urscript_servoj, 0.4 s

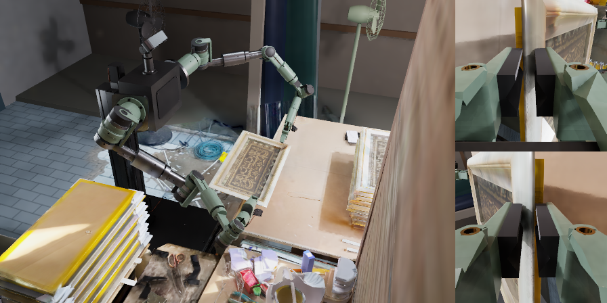R joints 147 -101 -5 -63 -4 125 -24, 520 -193 92, -7 90 -44, -14 -44 -89, 9. L joints 5 40 53 -56 152 78 36, 515 348 87, -6 -89 -45, 14 -45 88, 9. Camera 863 -1476 1272, -28 78 -56, 94 34 0
servoj([2.5599, -1.7690, -0.0788, -1.1057, -0.0697, 2.1886, -0.4245]) # right
rq_move(224) # right
servoj([0.0861, 0.6925, 0.9317, -0.9806, 2.6569, 1.3553, 0.6311]) # left
rq_move(225) # left

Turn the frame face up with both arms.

servoj([2.5449, -1.7559, -0.1312, -1.0345, -0.0157, 2.0465, -0.5172]) # right
rq_move(255) # right
servoj([0.0830, 0.7501, 1.0124, -0.8880, 2.5604, 1.3463, 0.7673]) # left
rq_move(255) # left
